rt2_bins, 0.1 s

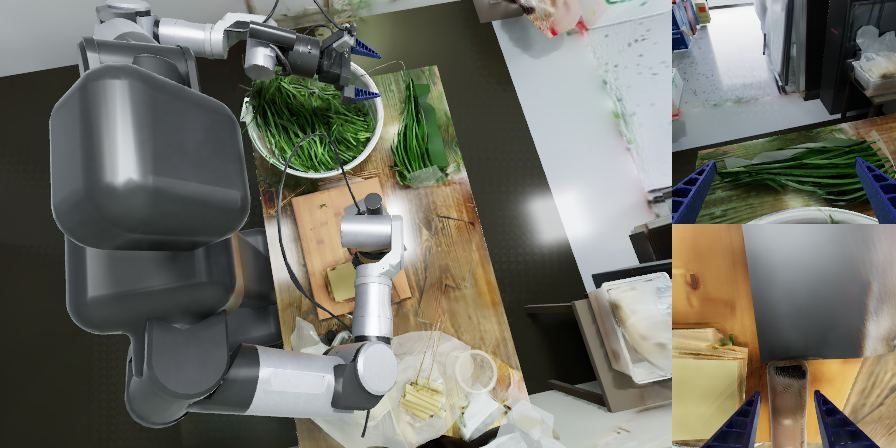R 352 -89 53, 10 -8 -99, 98 20 8, 41. L 421 345 250, 94 -21 -28, -23 -97 -1, 103. Camera 212 -190 1057, 5 23 -97, 98 -19 0

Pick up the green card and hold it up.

0 127 128 136 128 128 128 152 119 135 126 127 127 131 0
